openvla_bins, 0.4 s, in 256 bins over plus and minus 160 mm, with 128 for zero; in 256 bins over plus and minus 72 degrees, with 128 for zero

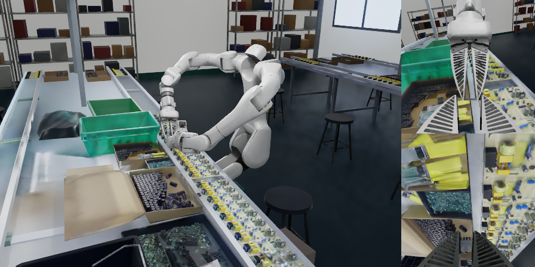R -157 32 1887, 10 91 -39, 95 3 30, 19. L -145 34 1840, -30 -1 95, 95 4 30, 37. Camera 826, 0 -94 -34

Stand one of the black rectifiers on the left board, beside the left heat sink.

128 128 128 128 128 128 15 128 128 128 128 128 128 79
